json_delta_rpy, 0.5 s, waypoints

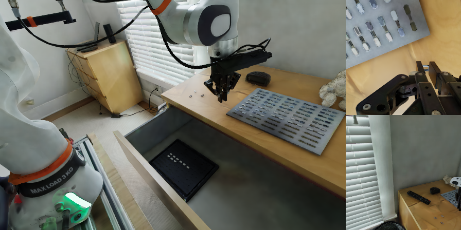R 547 -52 46, 1 -1 -100, -95 32 -2, 14. Camera 121 -403 407, 40 69 -60, 79 -60 -16

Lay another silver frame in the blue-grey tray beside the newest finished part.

{"arm": {"position": {"x": 26.4, "y": -102.3, "z": 5.8}, "rotation": {"roll": 0.4, "pitch": 0.9, "yaw": -38.1}, "grip": 0.04}}
